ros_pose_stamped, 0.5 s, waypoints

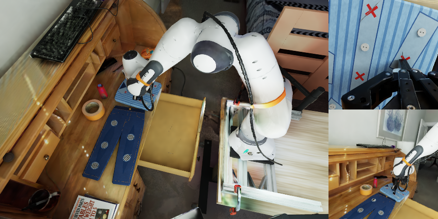R 602 -169 167, 0 -1 -100, -5 100 -1, 1. Camera 315 458 1109, 11 -52 -85, -98 -20 0
pose: {position: {x: 0.6017, y: -0.1687, z: 0.1668}, orientation: {x: 0.027, y: -1.000, z: 0.004, w: 0.002}}
gripper: {position: 0.0008}

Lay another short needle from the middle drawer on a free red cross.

pose: {position: {x: 0.6021, y: -0.1655, z: 0.1681}, orientation: {x: 0.026, y: -1.000, z: -0.004, w: 0.005}}
gripper: {position: 0.0001}
